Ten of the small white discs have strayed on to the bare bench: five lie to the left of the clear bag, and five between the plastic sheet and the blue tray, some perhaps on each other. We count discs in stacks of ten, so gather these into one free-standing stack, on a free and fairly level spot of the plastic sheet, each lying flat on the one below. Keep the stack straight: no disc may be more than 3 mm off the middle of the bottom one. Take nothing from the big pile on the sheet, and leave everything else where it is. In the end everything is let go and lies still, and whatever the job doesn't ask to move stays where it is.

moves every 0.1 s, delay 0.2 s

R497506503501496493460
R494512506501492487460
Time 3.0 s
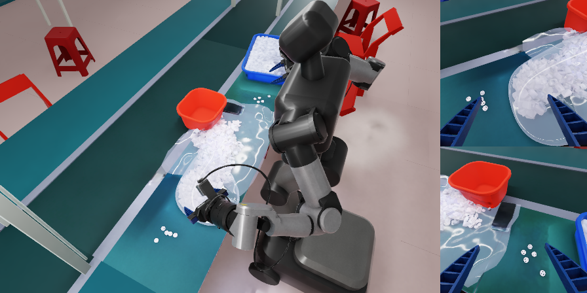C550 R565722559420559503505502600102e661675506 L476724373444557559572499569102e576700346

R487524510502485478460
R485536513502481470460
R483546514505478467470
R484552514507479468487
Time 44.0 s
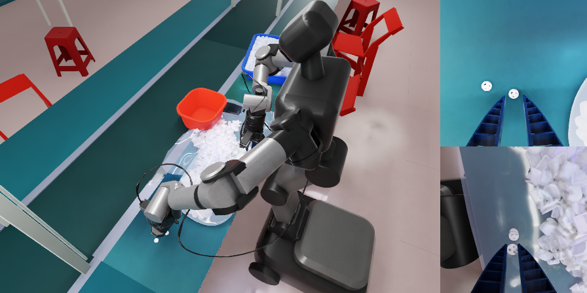C550 R534763462494599488414501551016e552678530 L441768361488599507550500587026e500657345

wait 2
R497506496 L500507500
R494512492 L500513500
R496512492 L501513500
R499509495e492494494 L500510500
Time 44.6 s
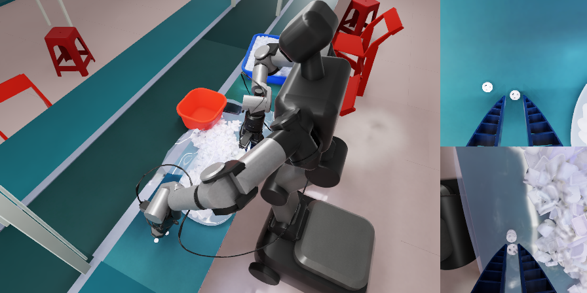C550 R532765461494599489414500550016e551677529 L441770360487599507550500587026e499658346

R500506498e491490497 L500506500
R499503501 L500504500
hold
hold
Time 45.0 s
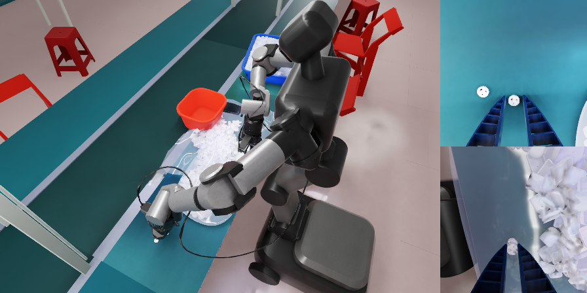C550 R532768460494599488414500550016e549676527 L441774361488599507550500587026e499661347

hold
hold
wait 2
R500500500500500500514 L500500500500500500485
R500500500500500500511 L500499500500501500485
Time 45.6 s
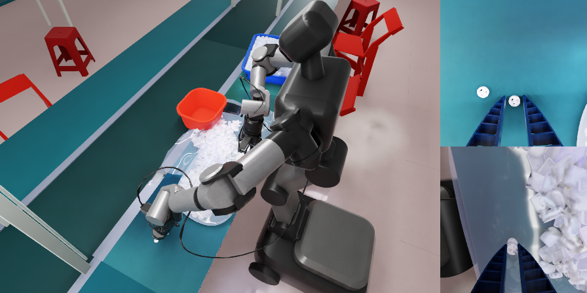C550 R532768460494599489414500550016e548676527 L441774360488599507550500587026e499662347

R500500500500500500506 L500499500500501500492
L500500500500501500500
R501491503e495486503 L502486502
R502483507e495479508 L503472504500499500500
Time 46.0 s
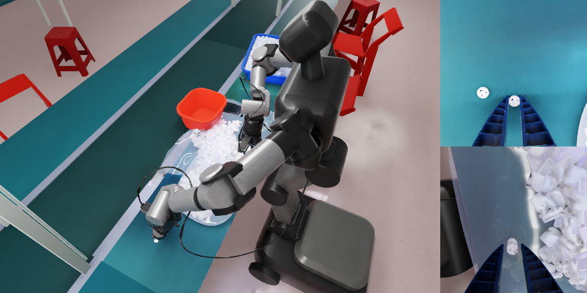C550 R532768460494599489414500550027e548675527 L441774361488599507551500586016e499661347

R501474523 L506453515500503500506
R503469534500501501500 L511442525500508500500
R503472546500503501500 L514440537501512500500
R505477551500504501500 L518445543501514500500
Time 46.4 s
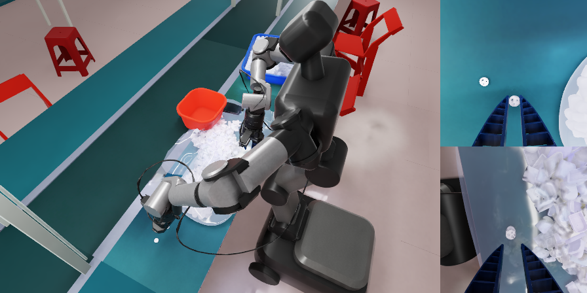C550 R533761465494599488414501550027e550668532 L444760364489599507552500585016e501652343

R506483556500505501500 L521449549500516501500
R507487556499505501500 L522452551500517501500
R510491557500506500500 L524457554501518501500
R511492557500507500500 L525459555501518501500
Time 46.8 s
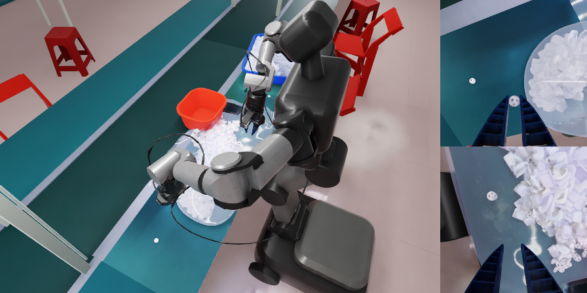C550 R534753483493599488415500553027e561657546 L451741379490599508565500576016e505640340

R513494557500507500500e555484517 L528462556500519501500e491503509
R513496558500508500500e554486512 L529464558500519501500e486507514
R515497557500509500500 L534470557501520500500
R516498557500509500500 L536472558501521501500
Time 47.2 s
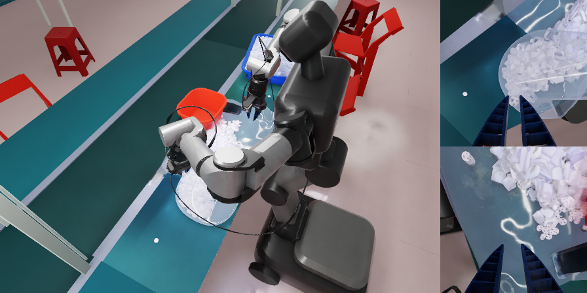C550 R539749508491599488420500560027e585647556 L463723404493599511584500555016e502638344

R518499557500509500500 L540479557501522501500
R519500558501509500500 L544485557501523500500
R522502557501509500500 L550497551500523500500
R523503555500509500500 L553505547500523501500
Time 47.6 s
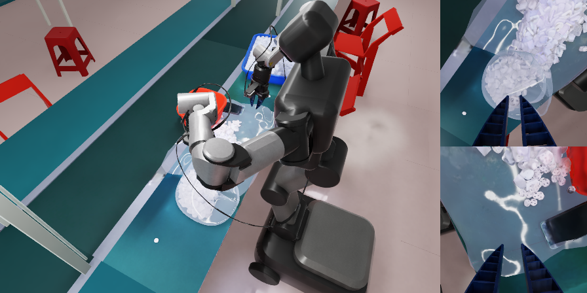C550 R545748531489599488427500568027e601640558 L478713427496599513596500528016e494641355

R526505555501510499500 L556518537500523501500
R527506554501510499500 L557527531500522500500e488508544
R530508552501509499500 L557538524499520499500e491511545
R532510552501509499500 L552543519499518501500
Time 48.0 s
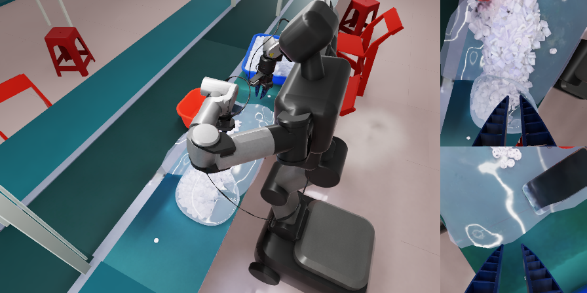C550 R552749550488599489434500575027e610635556 L497716444499599515600501501016e487645370

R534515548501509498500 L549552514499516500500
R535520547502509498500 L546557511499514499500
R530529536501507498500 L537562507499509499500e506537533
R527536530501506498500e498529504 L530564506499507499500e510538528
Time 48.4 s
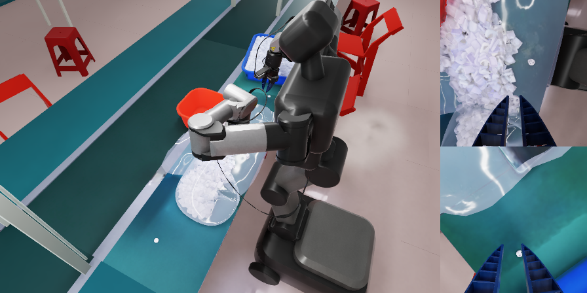C550 R564754572487599491444500583027e613636556 L520736455503599514597501474016e484655390

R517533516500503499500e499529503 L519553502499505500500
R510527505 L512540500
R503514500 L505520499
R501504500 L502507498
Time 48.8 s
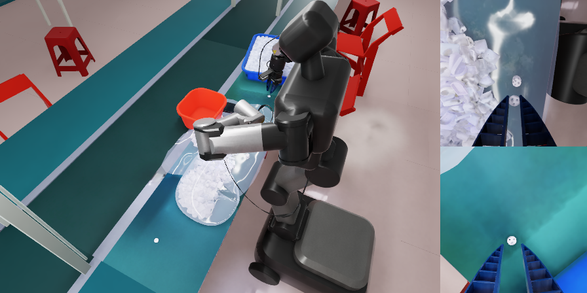C550 R572765582488599493449500586027e612644557 L530757458504599514594501466016e487669400

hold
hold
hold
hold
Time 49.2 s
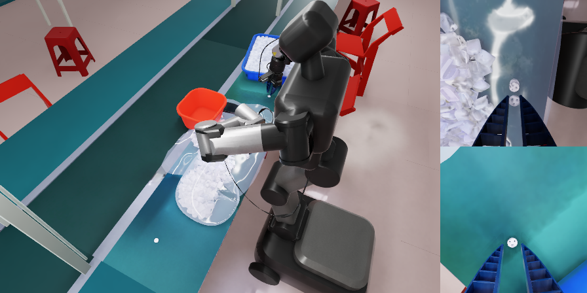C550 R573769583488599493450500586027e611647557 L531762457505599514594500466016e488672401

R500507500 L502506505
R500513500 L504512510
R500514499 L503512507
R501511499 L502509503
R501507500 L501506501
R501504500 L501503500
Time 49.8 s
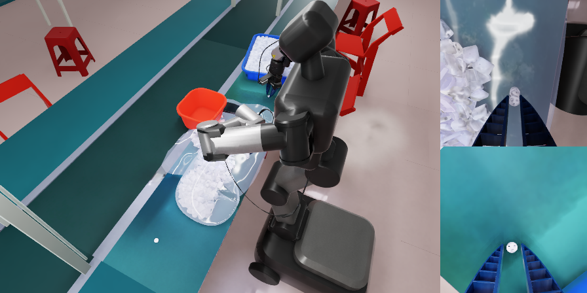C550 R573773583488599493450500586027e610650557 L532766460505599514594500466016e489675403

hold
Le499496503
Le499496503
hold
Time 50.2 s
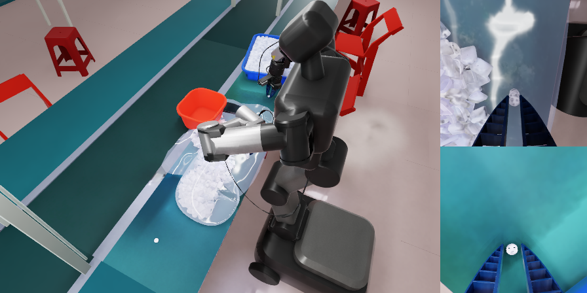C550 R573775583488599493450500586027e610652557 L532767460505599514594500466016e490676404

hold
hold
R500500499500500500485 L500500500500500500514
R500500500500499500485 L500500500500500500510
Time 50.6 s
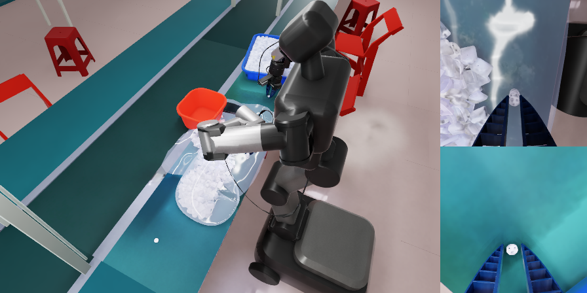C550 R573775583488599493450500586027e610652557 L532767460505599514594500466016e489675404

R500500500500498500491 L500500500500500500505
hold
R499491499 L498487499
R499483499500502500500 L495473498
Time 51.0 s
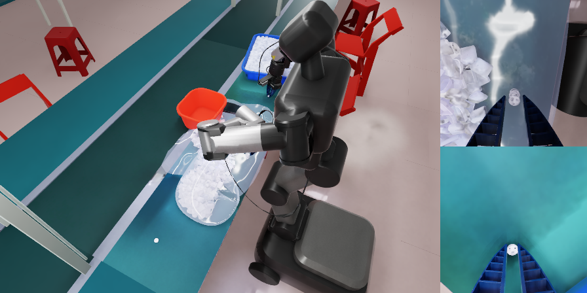C550 R573775583488599493449500586016e610651557 L532767460505599514594500466026e489674404

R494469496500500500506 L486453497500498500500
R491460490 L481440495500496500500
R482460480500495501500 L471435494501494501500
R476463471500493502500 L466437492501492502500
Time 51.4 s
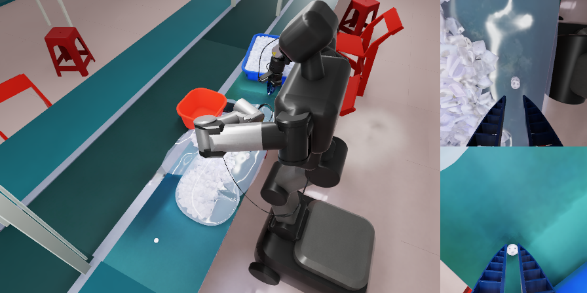C550 R572766581489599492450501587016e612645557 L530754458506599512595498468026e486665401

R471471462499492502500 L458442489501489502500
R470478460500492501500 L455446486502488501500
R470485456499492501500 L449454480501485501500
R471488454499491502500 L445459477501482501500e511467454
